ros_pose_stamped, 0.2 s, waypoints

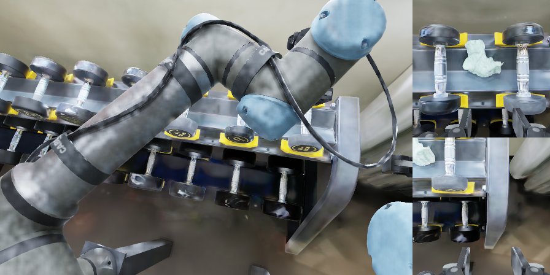R 436 -420 327, 21 0 -98, 4 -100 0, 48. L 585 -205 282, 26 1 -97, 3 -100 0, 47. Camera 269 -122 786, 33 20 -92, 23 -96 -13
right_pose: {position: {x: 0.4364, y: -0.4204, z: 0.3274}, orientation: {x: 0.994, y: 0.019, z: 0.103, w: 0.000}}
right_gripper: {position: 0.0476}
left_pose: {position: {x: 0.5851, y: -0.2050, z: 0.2824}, orientation: {x: -0.991, y: -0.017, z: -0.130, w: 0.002}}
left_gripper: {position: 0.0474}

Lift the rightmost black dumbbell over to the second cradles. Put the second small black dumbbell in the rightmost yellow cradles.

finished: true
